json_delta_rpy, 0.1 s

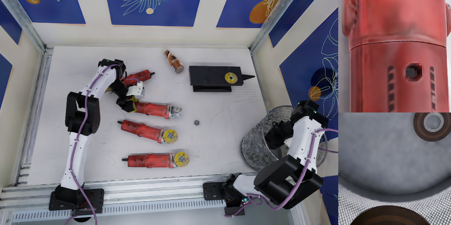R 188 -477 142, 2 -2 -100, -69 73 -3, 42. L 399 80 33, -35 -55 -76, -94 20 28, 50. Camera -18 23 925, 39 -10 -91, -6 -99 9

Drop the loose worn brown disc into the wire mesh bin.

{"right": {"position": {"x": 0.8, "y": -0.5, "z": -0.1}, "rotation": {"roll": -0.1, "pitch": -0.1, "yaw": -0.4}, "grip": 0.39}, "left": {"grip": 0.09}}
